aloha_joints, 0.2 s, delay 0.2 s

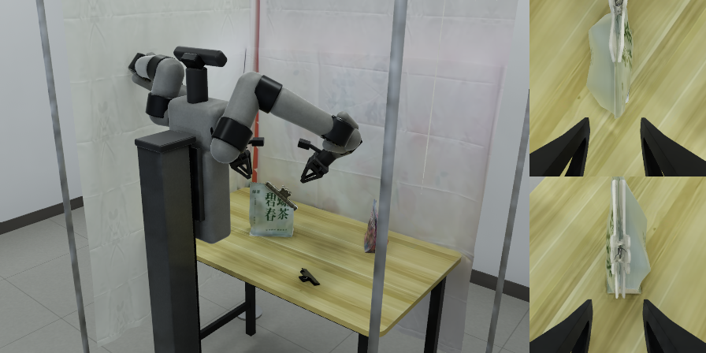R joints -53 38 -60 -78 17 -14 -79, 431 -58 226, -37 57 -73, 85 53 -1, 37. L joints -78 65 -99 -123 67 29 1, 324 109 234, 27 -39 -88, -82 -57 0, 39. Camera -1075 -1114 901, 73 60 -34, 63 -77 0
[-1.366, 1.133, -1.724, -2.152, 1.162, 0.514, 0.017, 0.43, -0.924, 0.667, -1.044, -1.366, 0.291, -0.251, -1.380, 0.41]

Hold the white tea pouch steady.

done
